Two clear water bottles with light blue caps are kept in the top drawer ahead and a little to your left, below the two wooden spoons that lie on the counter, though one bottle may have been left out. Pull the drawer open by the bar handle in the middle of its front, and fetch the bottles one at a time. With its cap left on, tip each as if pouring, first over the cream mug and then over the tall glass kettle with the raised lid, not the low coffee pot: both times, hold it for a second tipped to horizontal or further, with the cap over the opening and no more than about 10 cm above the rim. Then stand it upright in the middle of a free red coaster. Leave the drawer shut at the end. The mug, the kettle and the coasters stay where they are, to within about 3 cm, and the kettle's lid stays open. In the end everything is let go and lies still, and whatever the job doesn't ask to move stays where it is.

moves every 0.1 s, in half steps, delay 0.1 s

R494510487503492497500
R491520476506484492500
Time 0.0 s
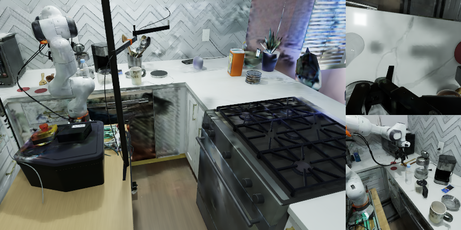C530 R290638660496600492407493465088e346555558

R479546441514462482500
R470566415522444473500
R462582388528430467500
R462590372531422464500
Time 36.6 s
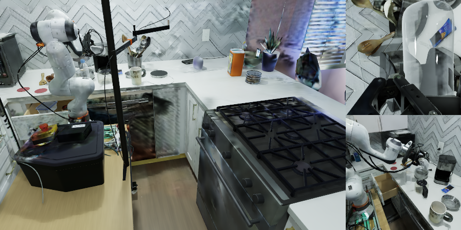C530 R340618703543546577475589461060e350556548

R330480442504494553490
R329480444503496553490
R333482445503496553490
R333484447500496552490
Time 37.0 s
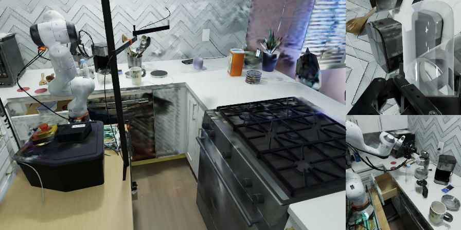C530 R314615694526554580455580461060e353557542

R333490451500496552490
R331494454500496552490
R328502459503496553490
R327508461501498554490
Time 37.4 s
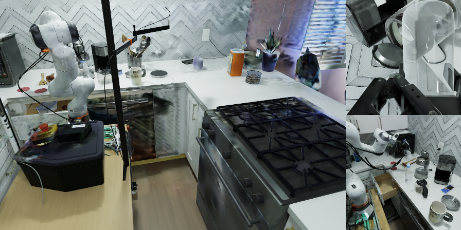C530 R289614684509557581439568459060e353557541

R326520464500498552490
R324528466498496552490
R320538467496496553490
R322544471498496552490
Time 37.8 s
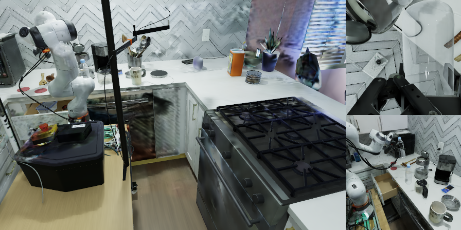C530 R265618675492557582425551458060e350557543

R323550475498496552490
R323554477498496552490
R322556479496496553490
R319554478496496553490
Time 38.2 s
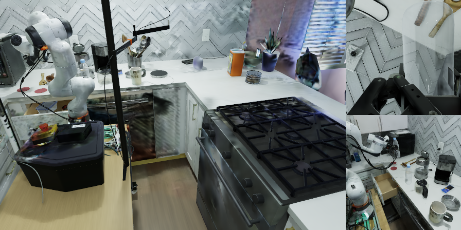C530 R241626667477551583417534456060e342556549

R319554478494494554490
R322554479494494554490
R343558488495498547490
R361564493493500543490
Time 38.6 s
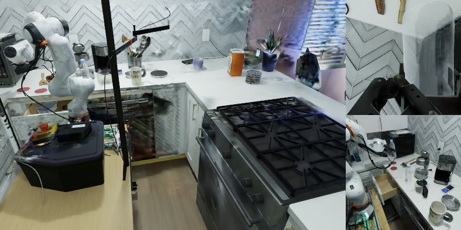C530 R218635660462544582414516452060e334556562

R392574501493500533490
R416582503493500527490
R442588508493502519490
R460592511494502514490
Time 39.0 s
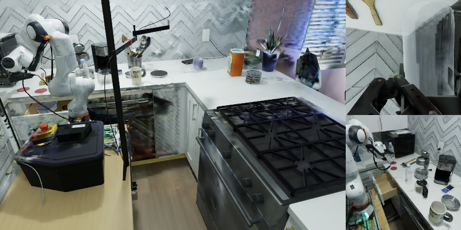C530 R207647659456540581413506450060e328559577

R470582511493504510490
R474574509494504510490
R477558508494504510490
R477544508496502509490
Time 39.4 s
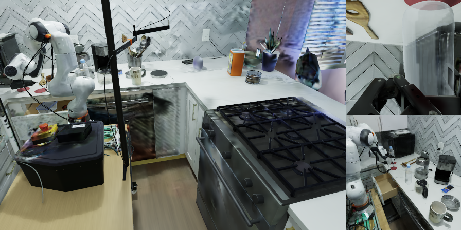C530 R206660659456540580413504451060e325562586

R479532508496502507490
R482522509498504507490
R484512509498504507490
R485512506496504507490
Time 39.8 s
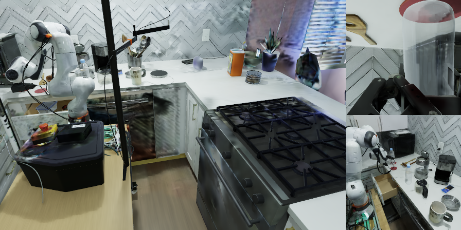C530 R205663659456540580413504450060e323564590

R485512506496504507490
R485512506496504507490
R485512506496504507490
R485514506496504507490
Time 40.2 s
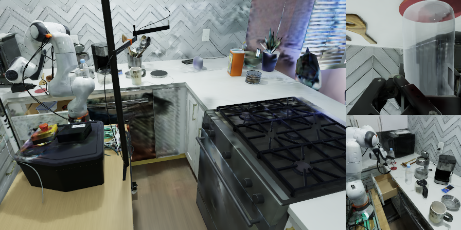C530 R205663660456539581413504451060e323564590

R487514504495502505490
R488514501495500504490
R489514499494500502490
R493514496
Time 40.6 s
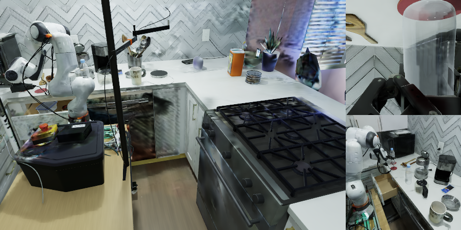C530 R204663661456538581412502452060e323565591

R494514493
R495514491
R495514491
R495514489
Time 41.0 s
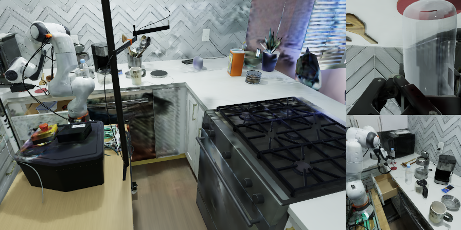C530 R204663662456538581412501452060e322565592

R495514489
R495514489
R495514489
R498508494
R499504498
R499504498496498499529
R499504498496498499529
R499504498496498499529
R504504499498498499521
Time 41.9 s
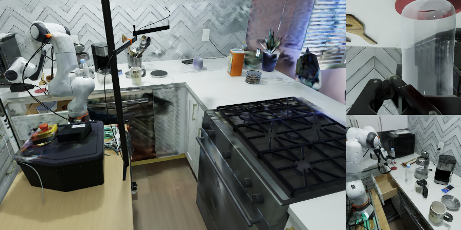C530 R203663661456539581412500452077e322565592

R508502500498498499512
R508500500
R509498502
R509496502
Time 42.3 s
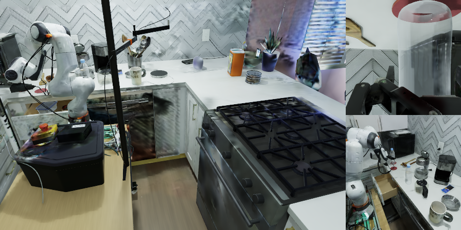C530 R203664661456540580413500452088e322566593

R509494502
R509494502
R506494500
R506494498
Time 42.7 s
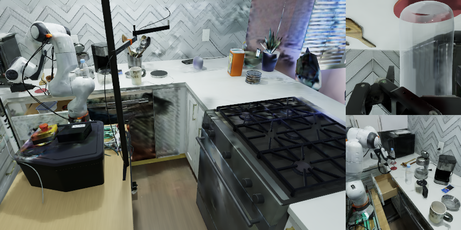C530 R203664662455540580413500451088e322566593

R505496496
R511494487
R516490475
R530478450
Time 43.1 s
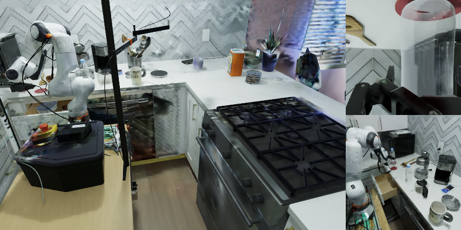C530 R204663661455540580413501451088e323564590

R542464428
R554446410
R562428404
R571414412502508501500
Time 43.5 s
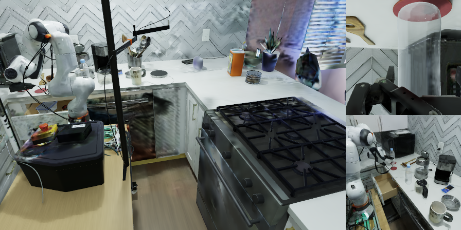C530 R208658650454541579414500450088e327560578

R575406421504512501500
R594422451504528501500
R611442473506544498500
R629470499505560496500
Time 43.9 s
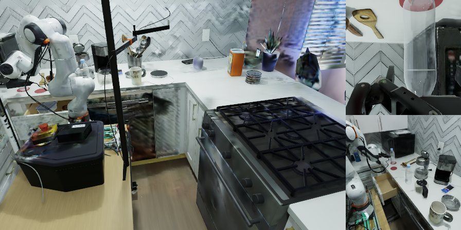C530 R219647642462541583409498460088e334556558

R640490517505570495500
R642506526503574495500
R641514529498576494500
R637516528496578495500
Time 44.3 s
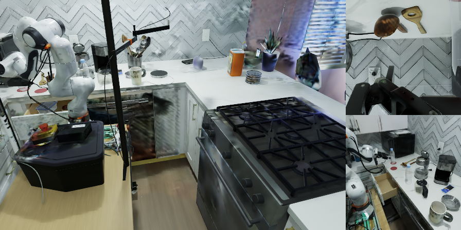C530 R241645646495539592400497496088e337557548

R632518527494578493500
R626522527493578496500
R620526529491578498500
R618530529490580501500
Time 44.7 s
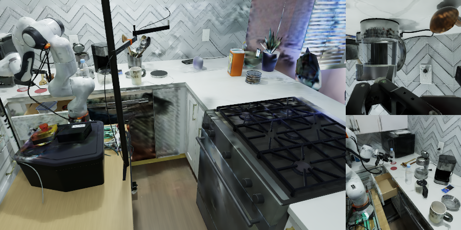C530 R263644652532537587406498535088e335557552

R616532528490582501500
R613534526488582501500
R612536522488582501500
R612538522486582502500
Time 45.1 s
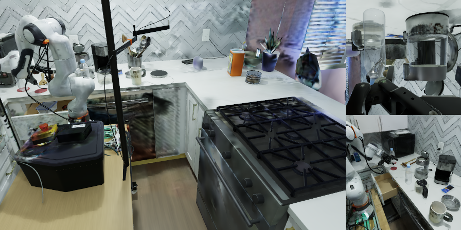C530 R284645657563536569427497569088e332557563

R612538522487582504500
R605546525487564504500
R594554525488544501500
R559546510488526501500
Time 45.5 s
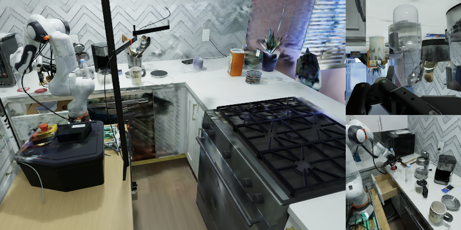C530 R303649664581539544454497589088e330558576

R526532495490514501500
R500520485492508500500
R491516482492504500500
R491516482492504500500
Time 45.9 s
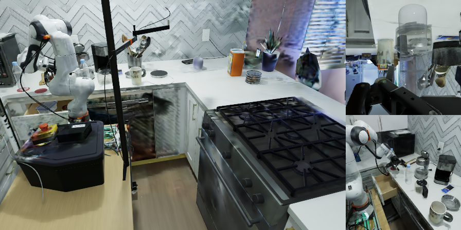C530 R307651666583539540458497591088e331559579

R491516482492504500500
R489514484494502500500
R493508490493502498500
R495504495
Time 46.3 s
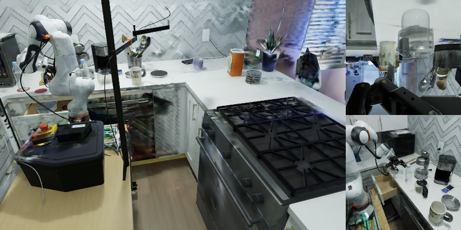C530 R306653664583541538459499591088e330559580

hold
hold
hold
hold
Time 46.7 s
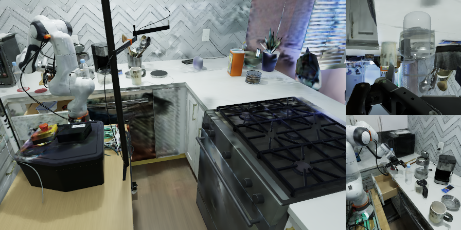C530 R306653663584541537460501592088e330559581

hold
hold
hold
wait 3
R514502504
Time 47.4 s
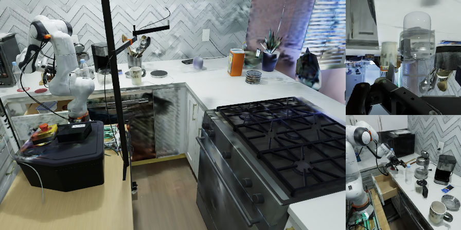C530 R306653664584541536460501591088e330559582

R526508511
R559522525
R590536539
R608544551
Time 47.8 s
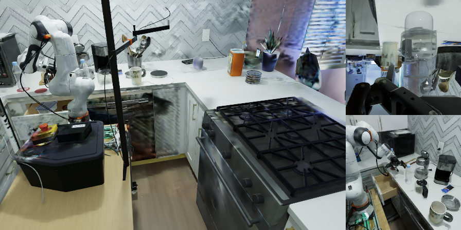C530 R310655665584541535461502592088e331559582

R617546554
R602540546504494501500
R585534536504494501500
R558524523504494501500
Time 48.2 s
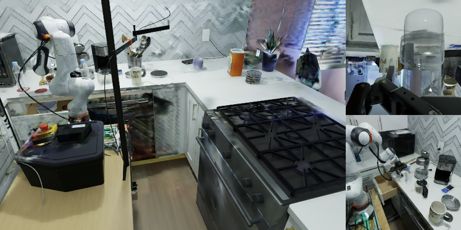C530 R326662673585541534462502592088e333559583

R540516516504494501500
R522510511505494503500
R512506507505494503500
R508502506505494503500
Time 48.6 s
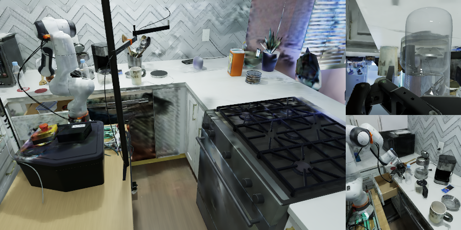C530 R330664674585541534462503592088e334559583

R508502506505494503500
R508502506505494503500
R508504506505494503500
R509502504504496501500
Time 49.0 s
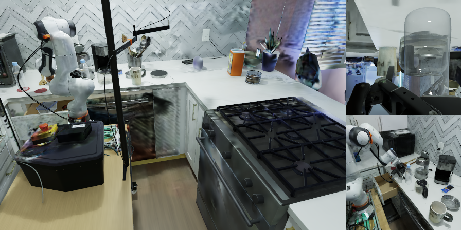C530 R330664675584541535460502592088e334559582

R508500500
R504500499
hold
hold
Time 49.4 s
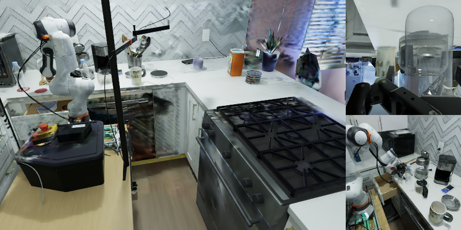C530 R331664674584540537459501591088e334558581

hold
hold
hold
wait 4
R499502502500500500460
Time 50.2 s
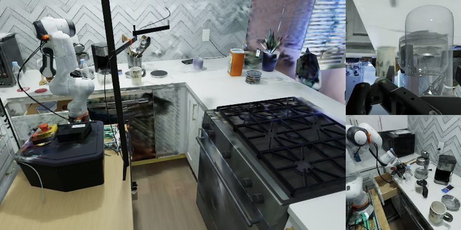C530 R331664674584540537459500591088e334558581

R499502502500500500460
R499502502500500500460
R498502501500500500460
R498502501500500500460
